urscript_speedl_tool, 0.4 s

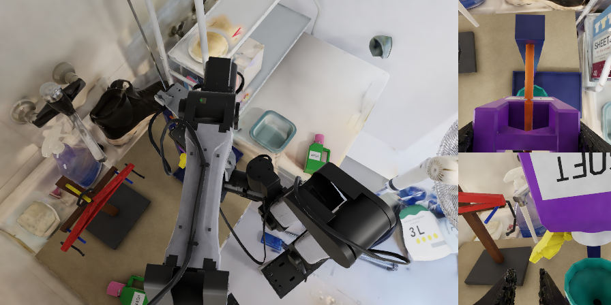R -83 702 247, -93 18 32, 36 29 88, 19. L -91 594 302, -40 86 32, 63 0 78, 56. Camera 987, 0 92 39, 100 0 0

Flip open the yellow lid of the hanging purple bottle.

speedl(in_tool([0.001, 0.001, -0.001, 0.00, 0.00, 0.00]), a=5) # right
rq_move(204) # right
speedl(in_tool([-0.009, 0.001, 0.012, 0.03, -0.03, 0.00]), a=5) # left
rq_move(213) # left
